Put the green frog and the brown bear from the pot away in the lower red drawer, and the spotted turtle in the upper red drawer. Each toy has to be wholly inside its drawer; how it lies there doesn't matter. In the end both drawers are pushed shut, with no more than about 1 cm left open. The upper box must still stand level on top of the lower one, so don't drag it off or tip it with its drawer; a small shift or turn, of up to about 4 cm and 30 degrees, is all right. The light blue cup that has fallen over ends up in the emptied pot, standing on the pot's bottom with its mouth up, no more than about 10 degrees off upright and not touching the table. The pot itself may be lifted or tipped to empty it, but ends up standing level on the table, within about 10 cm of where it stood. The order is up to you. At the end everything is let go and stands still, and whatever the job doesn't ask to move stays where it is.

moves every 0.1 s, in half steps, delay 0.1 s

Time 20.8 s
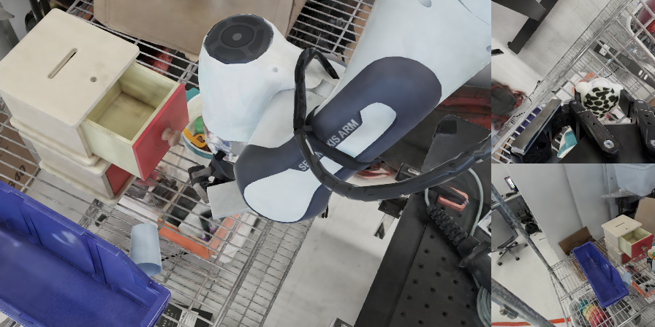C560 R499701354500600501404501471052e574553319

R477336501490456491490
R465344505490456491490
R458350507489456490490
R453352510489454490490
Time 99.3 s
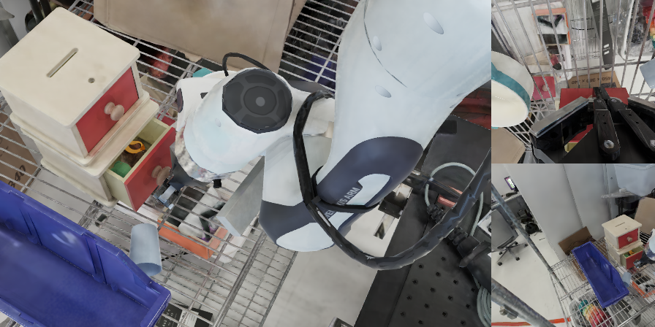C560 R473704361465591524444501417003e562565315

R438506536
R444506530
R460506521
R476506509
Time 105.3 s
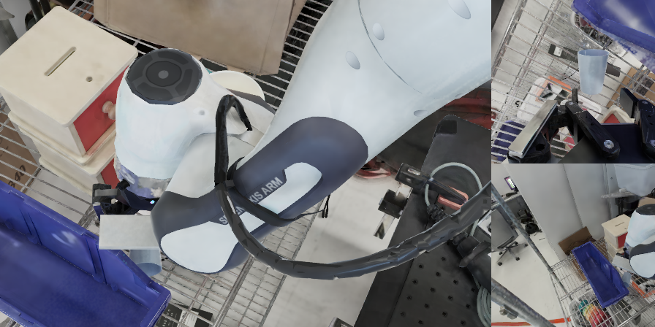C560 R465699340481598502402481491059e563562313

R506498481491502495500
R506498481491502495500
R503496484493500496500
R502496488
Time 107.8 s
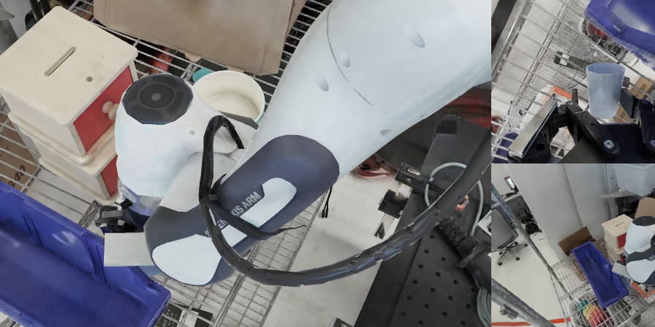C560 R467711337486599497402486490059e559569315

R477518507502500507500
R479516508502500507460
R479516506503500505460
R484516505503500505460
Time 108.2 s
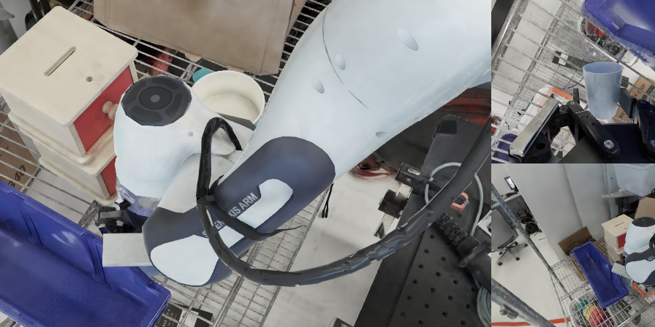C560 R465712338485599497402485490051e558570315

R488512505501500503460
R493512502501500503460
R498512499502500501460
R501512498500500500460
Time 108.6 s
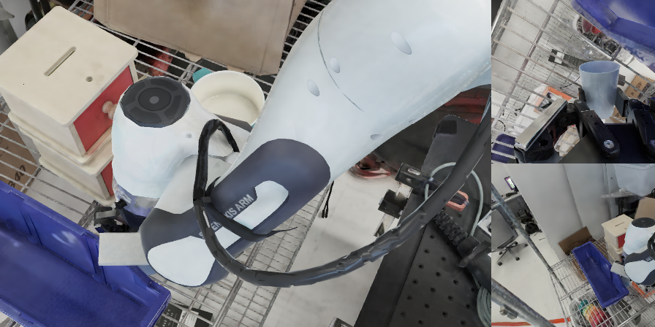C560 R463712338483598498402483490043e558571315

R503512499
R503512499
R503512499
R503512497
R509496497501488498490
R514480496501474496490
R519478494501462496490
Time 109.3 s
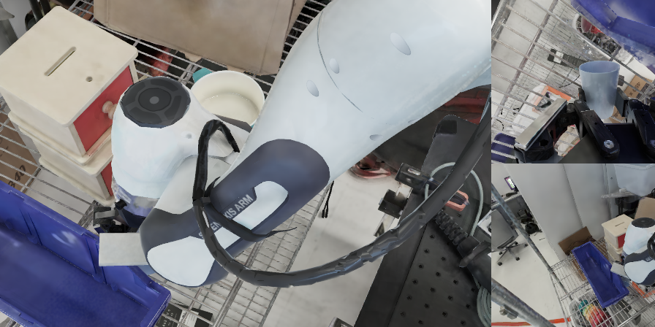C560 R463712338482598497402482487043e558572316

R523478495502452494490
R527478494502448494490
R531478495501446492490
R531478495501444492490
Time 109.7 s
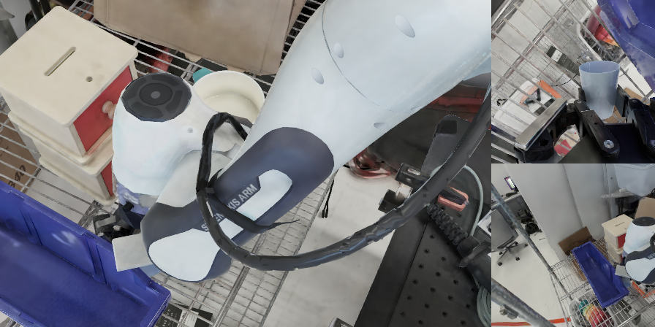C560 R463712337482598494408482466043e559572318

R532480493501444492490
R529478495502442492490
R529480495502442494490
R527480494502442494490
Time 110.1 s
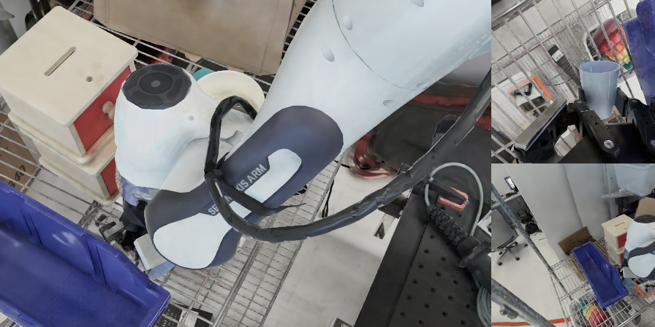C560 R465711337485598490420482442043e561571323

R527482494500444494490
R527484494500444494490
R527484496499444496490
R521486499501458496490
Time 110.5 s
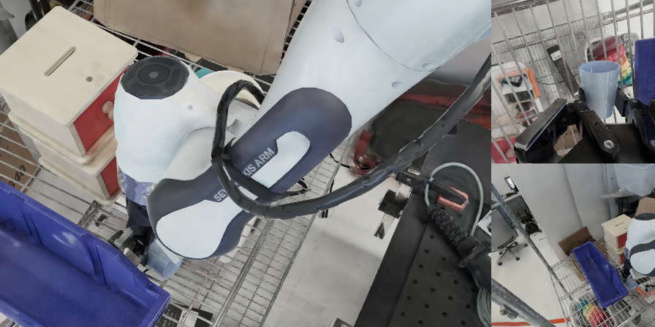C560 R467711335488598486439481423043e563571326

R518486502502474494490
R518498504502486494490
R516508503502492492490
R514516502502494492490
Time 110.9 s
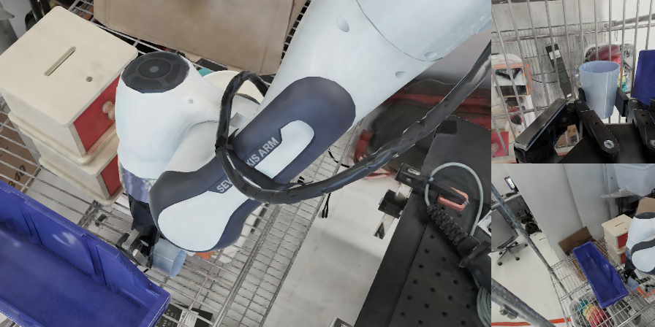C560 R468711335489598483449480416043e564572329

R513522504504494493490
R511514504504496493490
R513514504504496493490
R514514502504496493490
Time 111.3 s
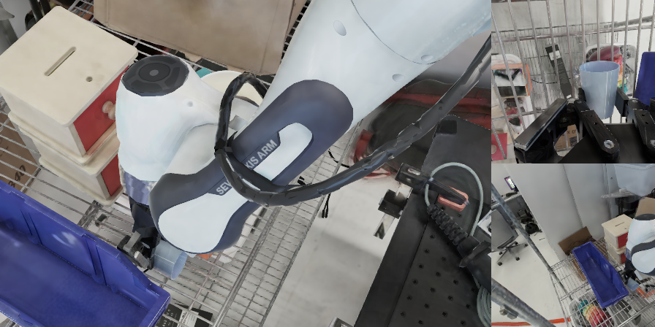C560 R468712335489598483450480416043e563573329

R514514502504496493490
R514514502504496493517
R514514502504496493517
R514514502504496493517
R511512504504496495511
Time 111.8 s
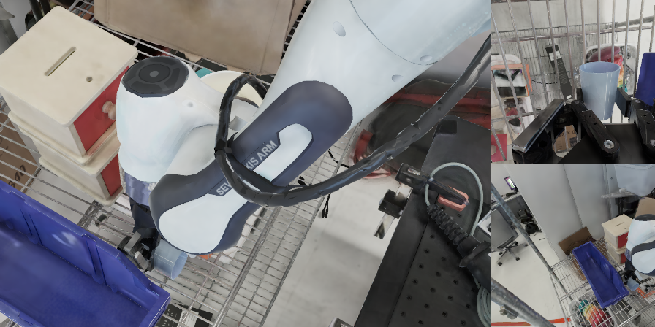C560 R468713335489598483450480416052e563573329

R506500506504498495500
R504488508
R504484508
R505486504
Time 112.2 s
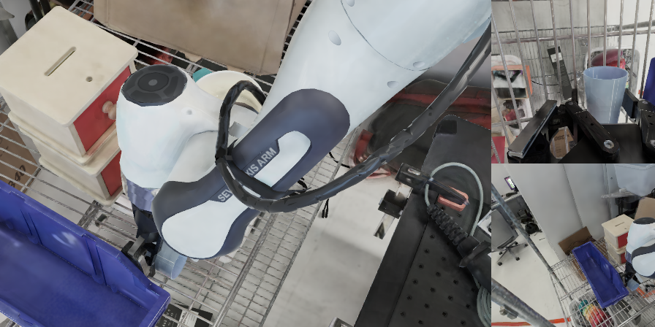C560 R469716335491598484452481414059e562575329

R508488502
R508490501
R509492499
R507496498
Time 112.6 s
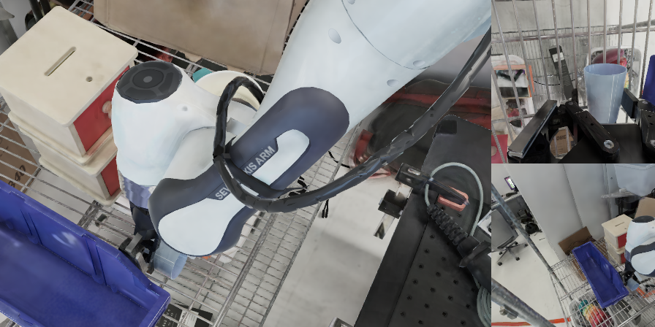C560 R469715336492598485451483415059e563574329

R507452498
R508408496
R508414496
R509432492
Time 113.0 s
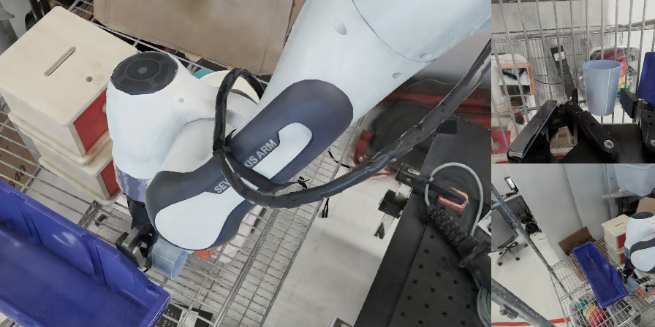C560 R468709337492599486451484414059e564572328

R513466487
R512494483
R509506484493502502500
R505508485493502502500
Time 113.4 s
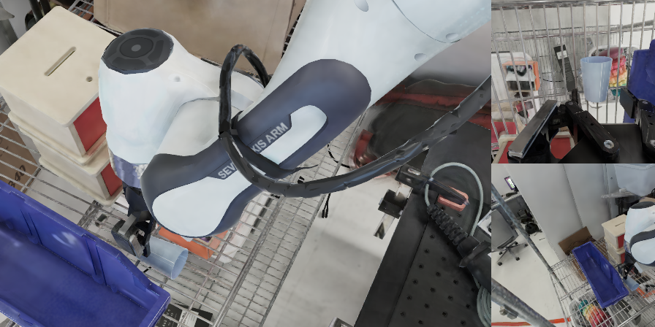C560 R469702337493599487451486414059e566566326

R499504489494502504500
R494500494496500505500
R492498499
R491500501
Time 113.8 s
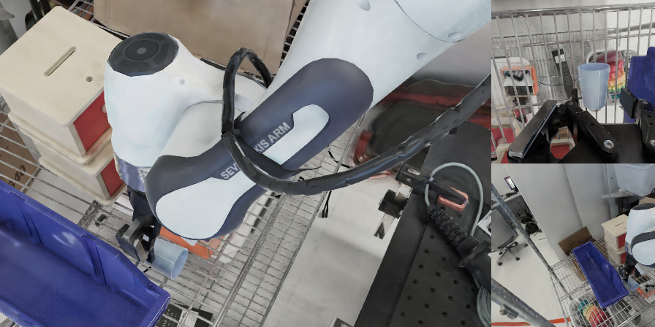C560 R471703335493599485450484415059e567566327

R493500502
R496502501
hold
hold
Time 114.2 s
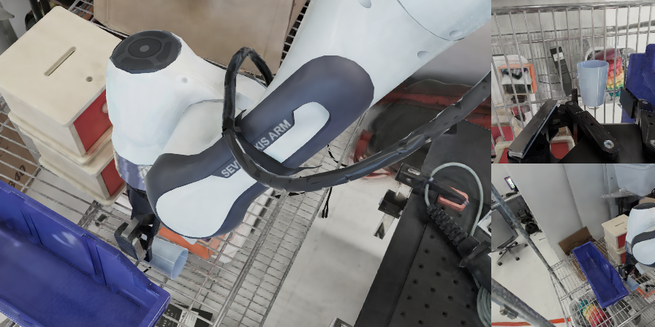C560 R470702335492599485451483415059e567566327

hold
R508500494509500511500
R516500489518500521500
R533498483527498528500
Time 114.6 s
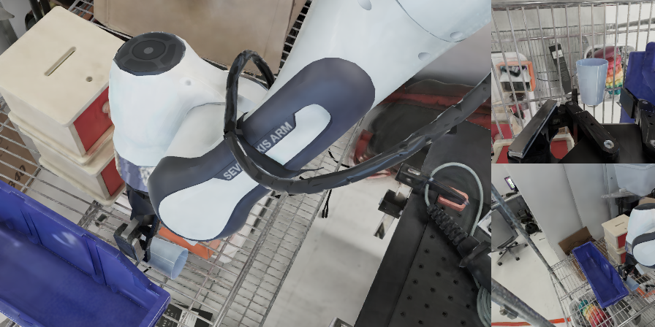C560 R469703335488598486451482415059e567565326

R548490482534498530500
R554482484538500531500
R554474482538502531500
R543474485527502519500
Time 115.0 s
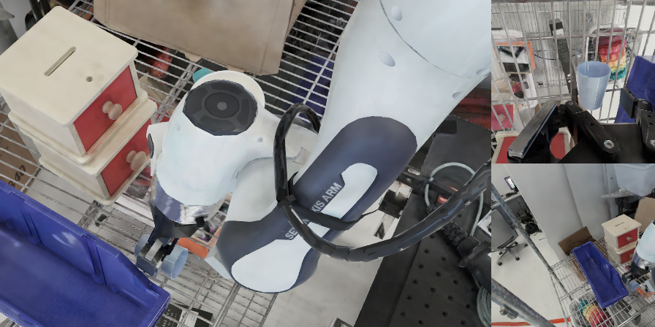C560 R472705333470596500456486411059e567562320

R535472482524502518500
R528474486522502518500
R524476491522502518500
R520484490515502513500
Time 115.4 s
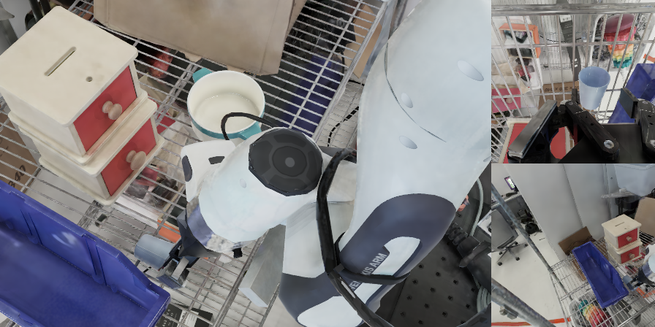C560 R477703331460591512457493410059e564559306

R516486489513504513500
R513488492513504513500
R513492494517504514500
R514498490518502514500
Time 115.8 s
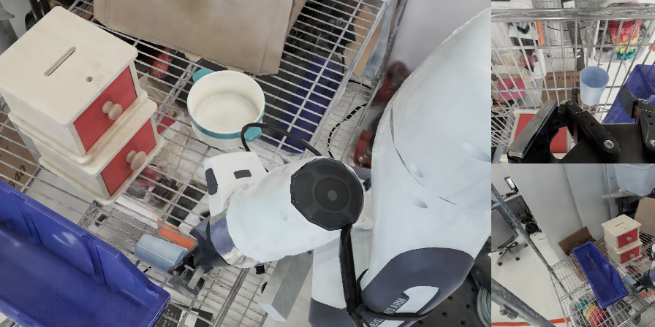C560 R480700330453586519456496410059e562559296

R508502490513500511500
R502504492509498505500
R496502499
R492498506
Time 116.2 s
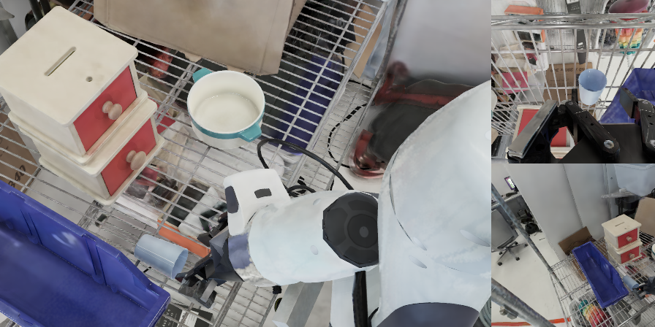C560 R482701328449583524456499410059e560561288

R490496505
R491496501
R490498497
R491498495
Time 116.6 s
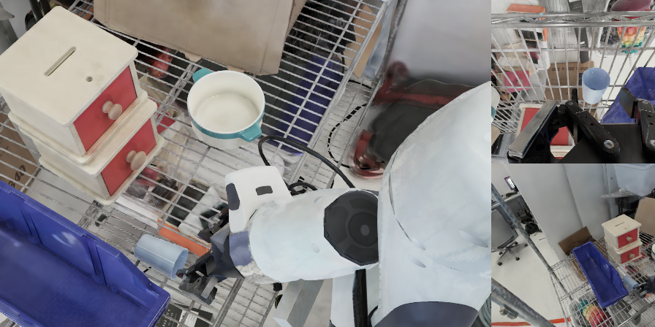C560 R482700329449582525456500410059e560561288

R491500495
R494502498
R496502501
R499504504
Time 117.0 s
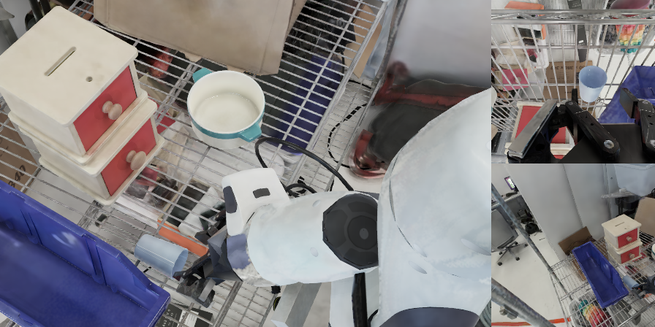C560 R481700328448582525457500410059e560561287

R499504502
R499506502
R500506500
hold
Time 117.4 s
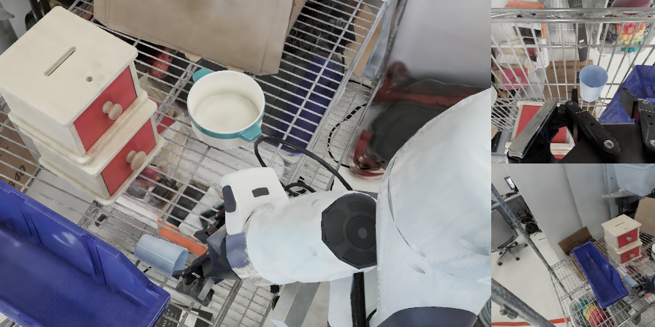C560 R481700329448582525457500410059e560561287

hold
hold
hold
hold
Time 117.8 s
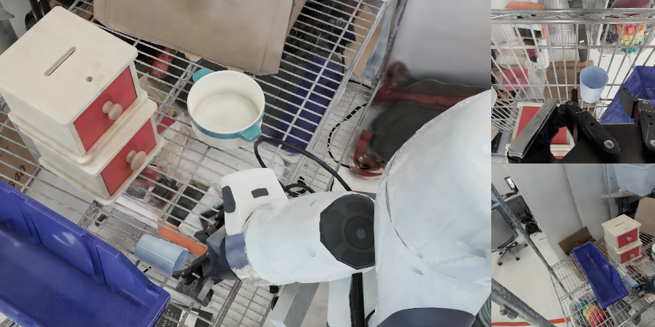C560 R481701329449582525456500410059e560562287

hold
hold
R485522506
R468546515
R468546515
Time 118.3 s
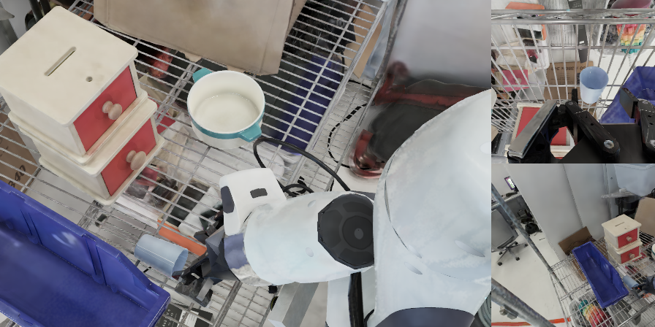C560 R480702329449582525456501410059e559563287

R463556515
R462562513
R463558511
R463556509
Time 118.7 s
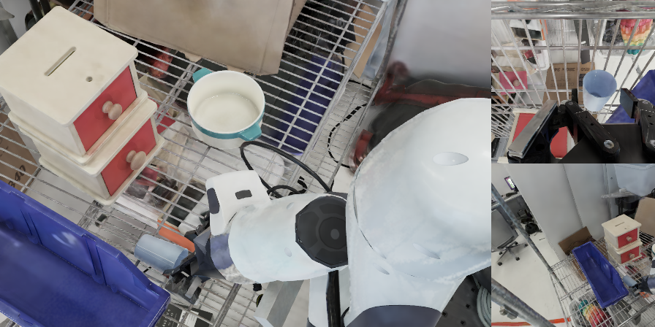C560 R476709332450583526456501410059e555570289

R473540506
R481526500
R489514496
R494506494
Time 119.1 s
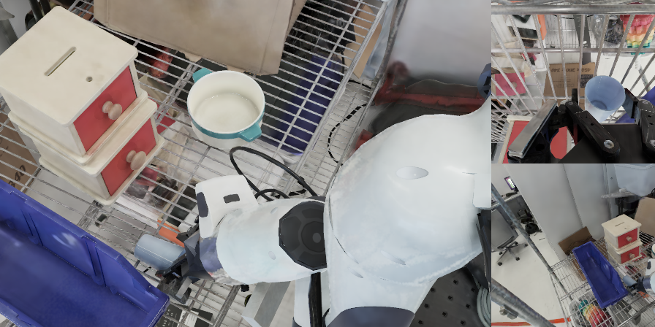C560 R473713334450582526456501410059e552575290

R496504492
R498502493
R499502496499500502460
R500502500499500502460
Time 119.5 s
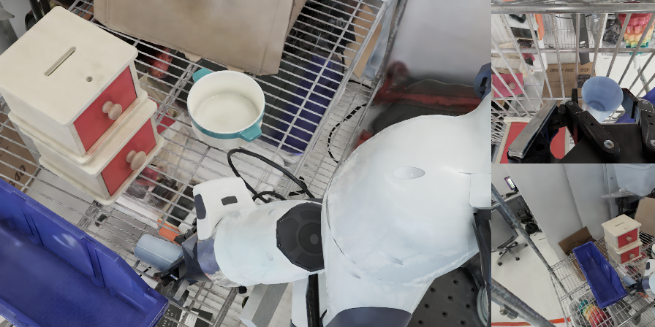C560 R472714333449582525456500410058e552575291

R500500500499500502460
R499500502501500503460
R501500503501500503460
R502500501502500501460
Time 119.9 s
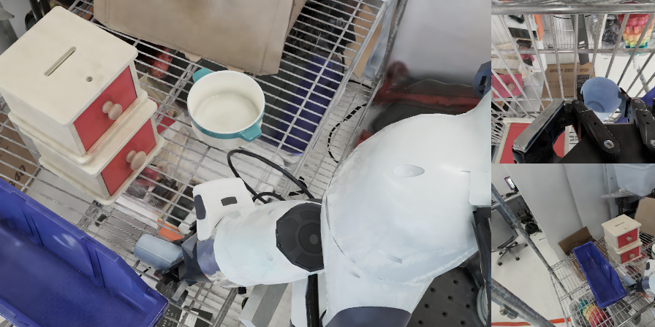C560 R472714333449582525456500410047e552575291

hold
hold
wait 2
R508464507511492493490
R515426513521484486490
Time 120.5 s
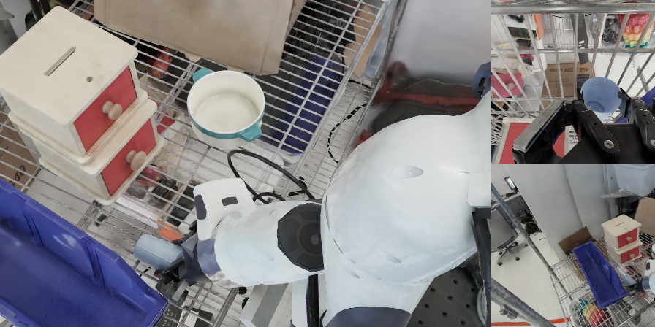C560 R472714333449582525456500410047e552575290

R524418537531476476490
R535418555535474469490
R545428569535474465490
R551440577533472462490
